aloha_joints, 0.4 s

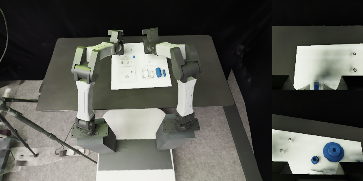R joints 16 117 78 -1 5 5, 508 -115 54, 76 13 -64, 16 -99 0, 28. L joints -20 126 90 -10 -12 -12, 524 87 30, 71 -4 -70, -5 -100 0, 28. Camera -192 2 830, 46 -2 -89, -6 -100 -1
[-0.352, 2.205, 1.574, -0.166, -0.214, -0.216, 0.38, 0.283, 2.041, 1.358, -0.016, 0.088, 0.081, 0.38]

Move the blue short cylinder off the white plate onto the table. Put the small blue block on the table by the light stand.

[-0.352, 2.205, 1.574, -0.166, -0.214, -0.216, 0.38, 0.302, 2.058, 1.373, 0.013, 0.118, 0.098, 0.38]
